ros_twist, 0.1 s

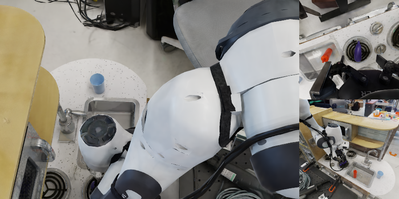R 528 7 115, 2 1 -100, 27 96 1, 87. Camera 399 273 1059, 4 -49 -87, -100 -8 0

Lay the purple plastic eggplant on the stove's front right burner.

twist: {linear: {x: 0.000, y: 0.000, z: 0.000}, angular: {x: 0.00, y: 0.00, z: 0.00}}
gripper: {position: 0.088}
